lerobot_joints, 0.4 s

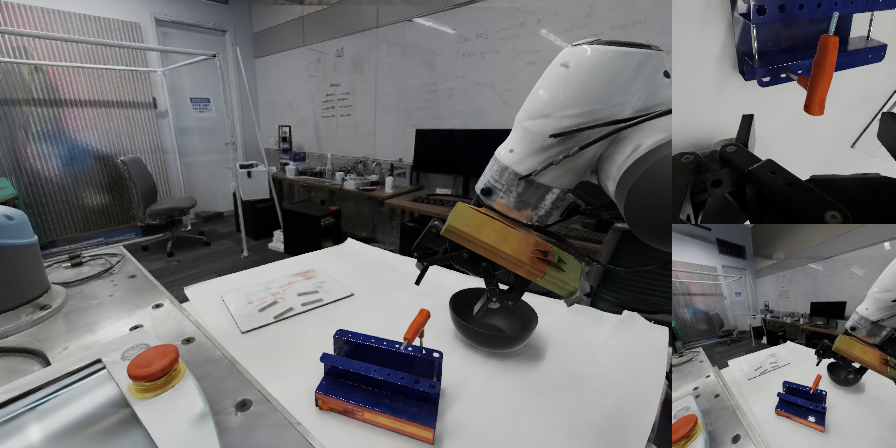R joints -5 -2 18 -145 -19 166 96, 537 133 199, 39 3 -92, 83 41 37, 88. Camera 320 533 458, 72 -62 -31, -66 -75 -2
{"j1.pos": -4.9, "j2.pos": -1.6, "j3.pos": 17.8, "j4.pos": -144.8, "j5.pos": -19.3, "j6.pos": 166.4, "j7.pos": 96.3, "grip.pos": 100}

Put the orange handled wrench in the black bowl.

{"j1.pos": -6.3, "j2.pos": 2.5, "j3.pos": 17.2, "j4.pos": -142.4, "j5.pos": -41.7, "j6.pos": 170.0, "j7.pos": 124.2, "grip.pos": 100}
